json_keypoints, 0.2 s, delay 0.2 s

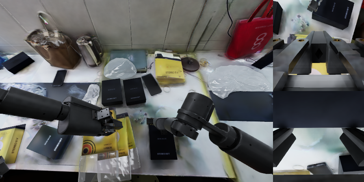R 437 -205 40, 31 1 -95, -4 100 -1, 69. L 368 -14 218, 4 -48 -87, -93 -34 14, 0. Camera 288 -99 635, 49 4 -87, 4 -100 -3
{"right": {"points": [400.3, -205.4, 154.7, 438.7, -248.9, 40.7, 435.0, -160.1, 40.2]}, "left": {"points": [362.5, 44.2, 322.6, 358.6, -17.2, 219.1, 377.2, -10.5, 216.3]}}

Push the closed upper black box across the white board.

{"right": {"points": [383.4, -205.4, 155.0, 417.9, -249.6, 39.7, 414.2, -159.4, 39.3]}, "left": {"points": [364.5, 69.8, 321.8, 359.3, 7.4, 218.9, 377.8, 14.3, 215.7]}}
